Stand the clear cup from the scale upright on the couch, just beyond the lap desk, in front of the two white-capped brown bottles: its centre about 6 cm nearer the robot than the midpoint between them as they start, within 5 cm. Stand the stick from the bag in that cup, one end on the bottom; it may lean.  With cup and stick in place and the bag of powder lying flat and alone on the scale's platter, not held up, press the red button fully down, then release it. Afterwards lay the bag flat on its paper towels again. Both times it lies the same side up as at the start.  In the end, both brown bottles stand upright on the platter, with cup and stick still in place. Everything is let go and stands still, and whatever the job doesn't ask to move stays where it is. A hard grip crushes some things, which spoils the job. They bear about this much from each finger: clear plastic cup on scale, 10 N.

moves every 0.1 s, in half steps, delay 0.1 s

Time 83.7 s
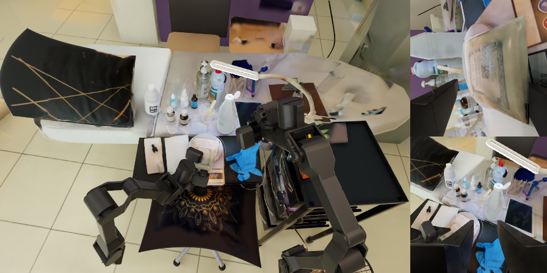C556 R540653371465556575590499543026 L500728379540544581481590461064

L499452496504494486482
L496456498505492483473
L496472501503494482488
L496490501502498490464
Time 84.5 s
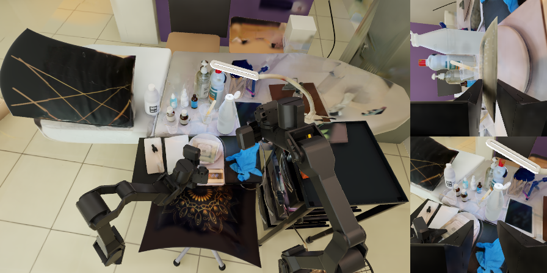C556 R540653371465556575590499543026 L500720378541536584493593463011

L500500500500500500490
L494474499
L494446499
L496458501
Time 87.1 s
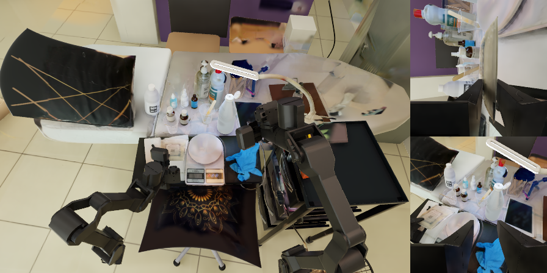C556 R540653371465556575590499543026 L469722378524536590501593463011

L500532500
L500522500
L500512500500500500517
L500504500500500500517
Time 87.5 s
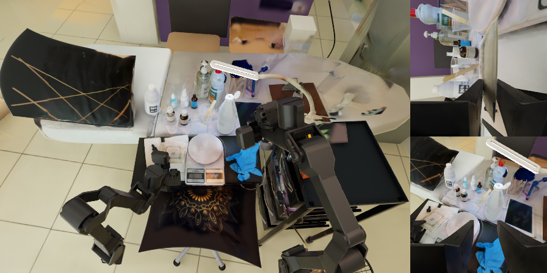C556 R540653371465556575590499543026 L469727378524536590501593463011

L500502500500500500516
hold
hold
hold
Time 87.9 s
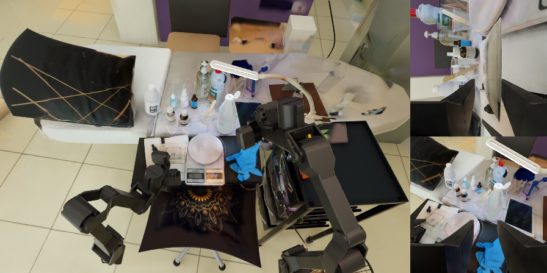C556 R540653371465556575590499543026 L469727378524535590501593463026

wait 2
L502512496488502510500
L502522493477506519500
L504526492471508524505
L505526493469508522505
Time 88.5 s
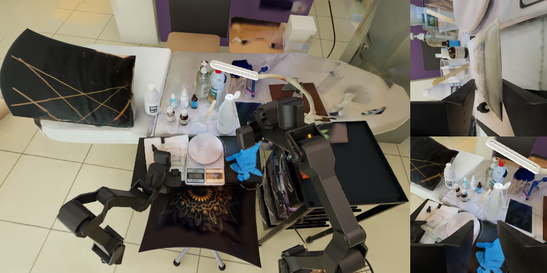C556 R540653371465556575590499543026 L469731377523547585493588453027

L506524498469504515511
L503526500466502512508
L502514490479502506500
L499506477493500501500
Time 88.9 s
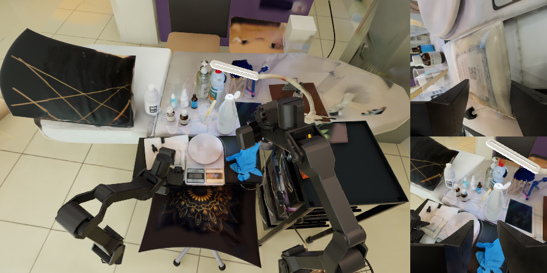C556 R540653371465556575590499543026 L470736376519566572482575436039

L502502470
L501502473
L499500477
L500500484
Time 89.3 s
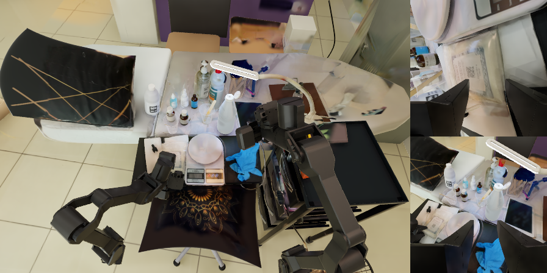C556 R540653371465556575590499543026 L470736371520567571482574435039

L499462480
L497422474
L497440484
L499480496
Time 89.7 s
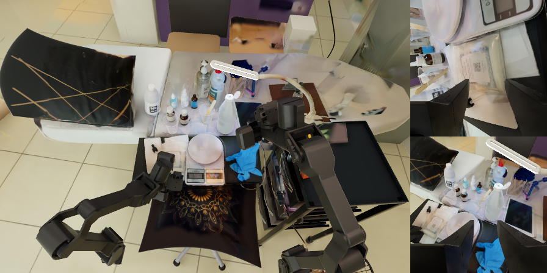C556 R540653371465556575590499543026 L470728367519568571482574435039

hold
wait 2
L501498502
L506496508497498497500
L514488520496496493500
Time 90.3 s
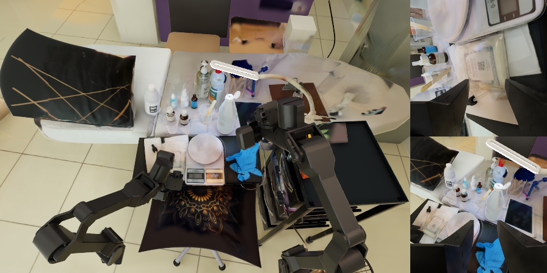C556 R540653371465556575590499543026 L470726367519567571483574435039

L520482530494494489500
L524478539491492486500
L529474548490488482500
L530474558488486479500
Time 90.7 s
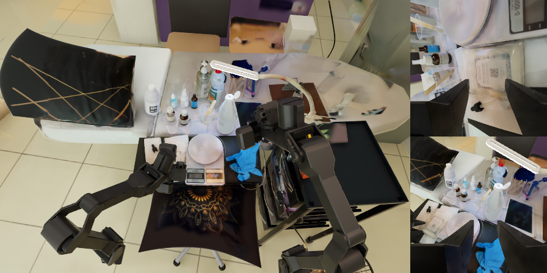C556 R540653371465556575590499543026 L474723373521569569492572431039

L533474566487486477500
L531474573485484476500
L535472577486484473500
L533476582484482471500
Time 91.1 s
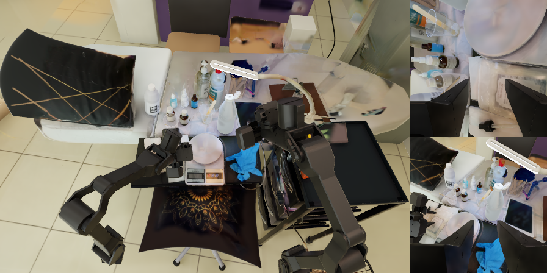C556 R540653371465556575590499543026 L480719387524572566511565425039

L528480585483480473500
L522482588482480471500
L520486587482480471500
L514492587482480471500
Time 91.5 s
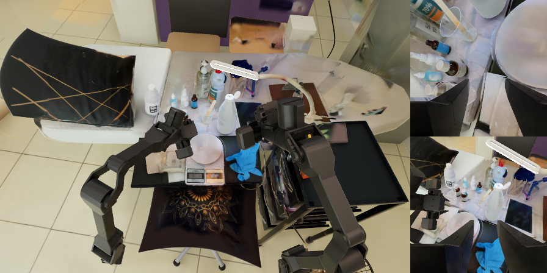C556 R540653371465556575590499543026 L485716402528574561531553422039

L510494585483480470500
L506498580482480471500
L501500577482480471500
L496504568483480473500
